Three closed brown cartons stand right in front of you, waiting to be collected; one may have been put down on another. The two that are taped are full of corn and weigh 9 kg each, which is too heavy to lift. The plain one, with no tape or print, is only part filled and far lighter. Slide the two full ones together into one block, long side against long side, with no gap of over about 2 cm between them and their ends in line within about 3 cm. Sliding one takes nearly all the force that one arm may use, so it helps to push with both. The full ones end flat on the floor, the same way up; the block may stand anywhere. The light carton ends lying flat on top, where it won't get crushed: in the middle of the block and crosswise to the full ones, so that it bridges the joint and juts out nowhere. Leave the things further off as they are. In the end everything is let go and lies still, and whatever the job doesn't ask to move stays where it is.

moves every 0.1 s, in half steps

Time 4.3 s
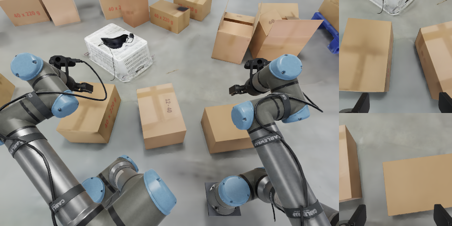C556 R583659384499589546600500502088 L401654382500587549600500500087

R496506505498502501460 L510506501501496498460
R490514512496506501460 L520514504501494498460
R487520515495508503460 L528520504501490496460
R487518517496508501460 L528520504502490499460
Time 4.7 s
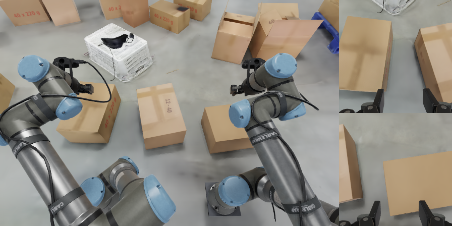C556 R581661385500590544600501499050 L404656383499587549600498504049

R487518515495508503460 L526520503503490497460
R487518517493508502460 L528520504503492497460
R487518515493510502466 L526518503501490496472
R487518515494508500481 L528518504501490496487
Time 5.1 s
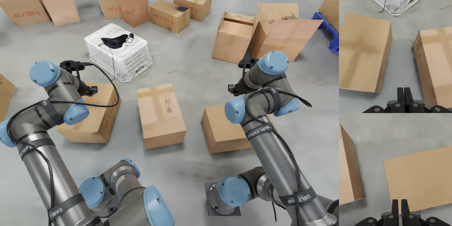C556 R579665388501592540600502494004 L409660383498586551599496510002

R487518515496508501493 L526518503501490498500
R487518515495508503500 L526520503503492497500
R487518517495508503500 L528518504502490499500
R487518517493508502500 L528518504503490497500
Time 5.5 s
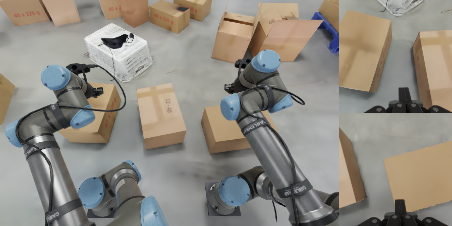C556 R577668390502593537599502489000 L413663384497586552599494515000

R487516517496508501500 L530518505501490496500
R487516517495508503500 L526522503501490496500
R485518514495508503500 L528520504501490496500
R487520517493508502500 L526520505501490496500
